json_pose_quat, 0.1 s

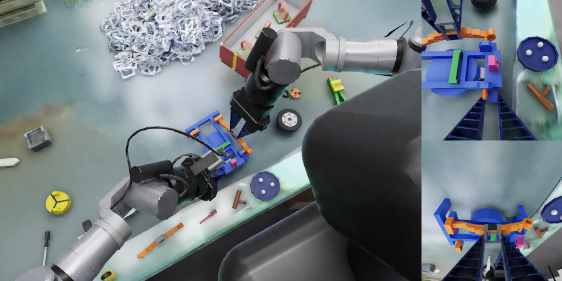R 357 -73 83, -6 34 -94, -98 -19 -1, 26. L 289 21 38, 6 -71 -71, -100 -9 0, 20. Camera 92 151 918, 31 -17 -94, -48 -88 0
{"right": {"position": [0.357, -0.073, 0.083], "rotation": [0.115, -0.760, 0.626, 0.132], "gripper": 0.026}, "left": {"position": [0.289, 0.021, 0.038], "rotation": [0.259, 0.680, -0.625, 0.283], "gripper": 0.020}}

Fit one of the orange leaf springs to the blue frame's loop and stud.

{"right": {"position": [0.364, -0.073, 0.084], "rotation": [0.116, -0.760, 0.626, 0.131], "gripper": 0.000}, "left": {"rotation": [0.259, 0.680, -0.625, 0.282], "gripper": 0.000}}
